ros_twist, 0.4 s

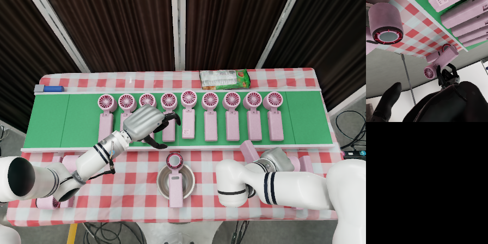R 369 -239 128, 32 42 -85, 49 -84 -23, 29, tips -28 98 111, -47 122 133, -42 84 79, -49 82 58, -69 84 49. L 433 36 215, -27 -78 -56, 81 -51 31, 68, tips 19 86 127, 36 141 141, 40 86 94, 46 86 65, 62 90 52. Camera 209 -6 889, 37 1 -93, 3 -100 0

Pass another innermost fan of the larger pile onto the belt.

right_twist: {linear: {x: 0.079, y: 0.260, z: 0.075}, angular: {x: 0.80, y: 0.17, z: 0.78}}
right_gripper: {position: 0.007}
right_thumb: {thumb_x: 0.000, thumb_y: 0.000, thumb_z: 0.000}
right_index: {index_x: 0.000, index_y: 0.000, index_z: 0.000}
right_middle: {middle_x: 0.000, middle_y: 0.000, middle_z: 0.000}
right_ring: {ring_x: 0.000, ring_y: 0.000, ring_z: 0.000}
right_little: {little_x: 0.000, little_y: 0.000, little_z: 0.000}
left_twist: {linear: {x: 0.032, y: -0.001, z: 0.032}, angular: {x: 0.41, y: -1.24, z: -0.26}}
left_gripper: {position: 0.073}
left_thumb: {thumb_x: 0.000, thumb_y: 0.000, thumb_z: 0.000}
left_index: {index_x: 0.000, index_y: 0.000, index_z: 0.000}
left_middle: {middle_x: 0.000, middle_y: 0.000, middle_z: 0.000}
left_ring: {ring_x: 0.000, ring_y: 0.000, ring_z: 0.000}
left_little: {little_x: 0.000, little_y: 0.000, little_z: 0.000}
